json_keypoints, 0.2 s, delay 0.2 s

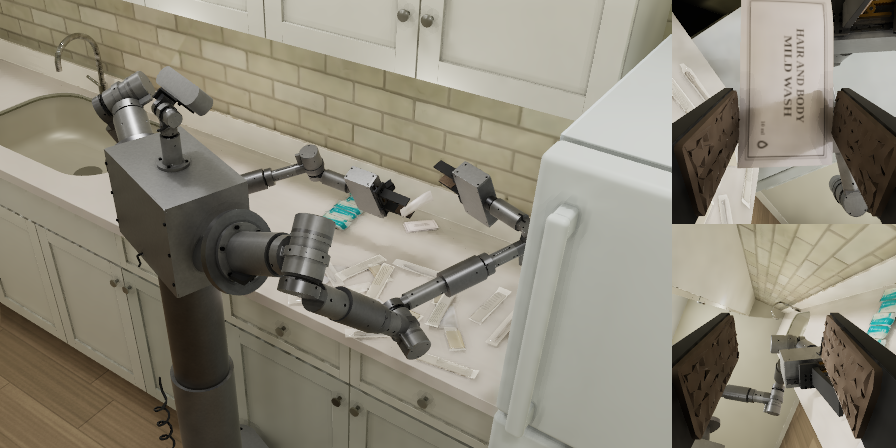R 591 -141 342, 2 100 1, 42 0 -91, 43. L 539 -68 224, 28 -96 1, -44 -12 89, 46. Camera -553 -1268 1275, 48 67 -56, 81 -59 0
{"right": {"points": [588.6, -260.8, 341.6, 577.6, -140.8, 371.0, 603.8, -140.9, 313.7]}, "left": {"points": [505.3, 46.6, 222.5, 524.9, -72.3, 253.6, 554.1, -64.5, 194.8]}}

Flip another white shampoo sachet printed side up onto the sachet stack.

{"right": {"points": [589.8, -261.5, 343.3, 578.7, -141.4, 372.3, 604.9, -141.5, 315.7]}, "left": {"points": [543.9, 21.3, 177.0, 545.1, -93.7, 130.6, 579.2, -60.2, 90.5]}}
